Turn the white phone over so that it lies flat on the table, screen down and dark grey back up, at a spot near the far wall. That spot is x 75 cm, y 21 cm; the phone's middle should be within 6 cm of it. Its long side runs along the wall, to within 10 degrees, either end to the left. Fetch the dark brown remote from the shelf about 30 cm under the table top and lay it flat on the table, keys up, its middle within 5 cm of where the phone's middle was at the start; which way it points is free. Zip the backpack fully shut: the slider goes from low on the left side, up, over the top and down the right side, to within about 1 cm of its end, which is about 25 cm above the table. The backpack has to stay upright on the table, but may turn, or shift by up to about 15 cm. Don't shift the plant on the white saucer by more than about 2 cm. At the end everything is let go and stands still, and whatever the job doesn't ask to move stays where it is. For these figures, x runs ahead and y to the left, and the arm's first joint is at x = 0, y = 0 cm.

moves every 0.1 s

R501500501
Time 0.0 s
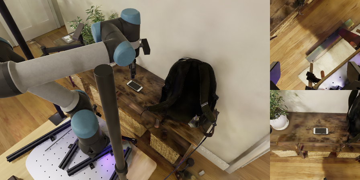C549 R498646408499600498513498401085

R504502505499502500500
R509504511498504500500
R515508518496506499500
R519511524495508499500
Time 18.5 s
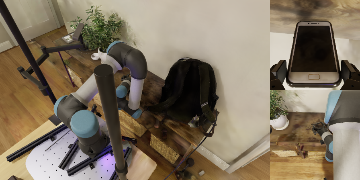C549 R498740495525538589404500528069

R502504490491494502490
R502503492492495502490
R503503492491495502490
R504504491490494502490
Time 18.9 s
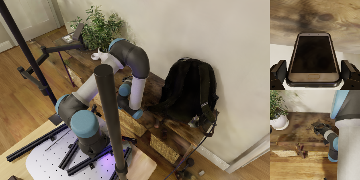C549 R499742492518549585402500521069

R505503492490493502490
R505503493491493501490
R505503494491493501490
R504503496493496501490
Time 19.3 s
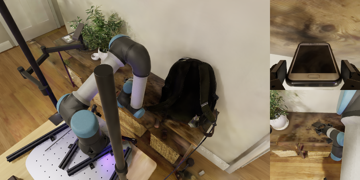C549 R500744490510558581401500512069

R504503498493496501490
R504503499493496501490
R505502499493495500490
R505501499494495500490
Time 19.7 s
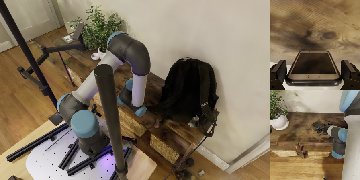C549 R501745489506565576400499508069

R505501500495496500490
R504500500496497500490
R504500501497498500490
R504499501497498500490
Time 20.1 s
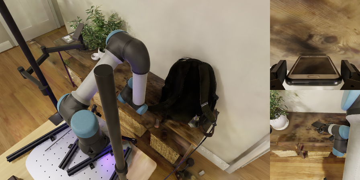C549 R502746489502569572400499503069

R504500502497498500490
R504499502497497499490
R504499502497497499490
R504498502497498499490
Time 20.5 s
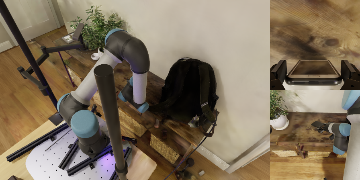C549 R503747490500572569400499500069

R504498502498498500490
R503499502498498500490
R503499502498498500490
R504498502497498499490
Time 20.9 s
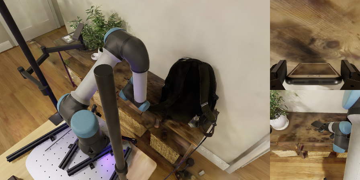C549 R504748490498574567400499498069

R504498502498498499490
R504498502498498499490
R503498502498498499490
R503498502
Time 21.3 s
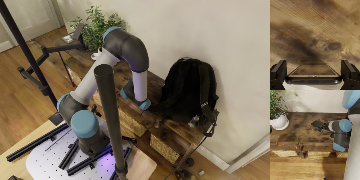C549 R505748490497576565400499496069

R502497502
R501497501
R501497501
R501497501
R501498501
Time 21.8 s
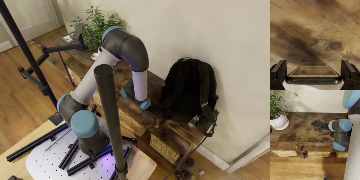C549 R505748490497576564400500496068

hold
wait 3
R504502503496496500490
R508505506491493499490
R511506508489491499490
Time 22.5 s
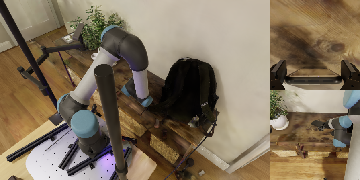C549 R507749492494581559400500490069

R511506508489491498490
R511506509490491499490
R511506510489491498490
R509505507492493499490
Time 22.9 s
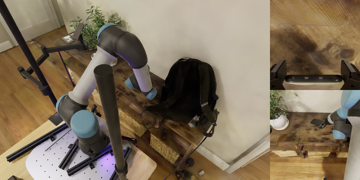C549 R510750494490587548402500480069

R508505507493493498490
R508505508493493498490
R510506510492492497490
R510508509492492498490
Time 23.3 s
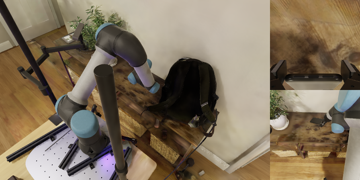C549 R514751498489592538405501470069

R510509509492491498490
R509510509492491498490
R505508505495494498490
R505509505495495499490
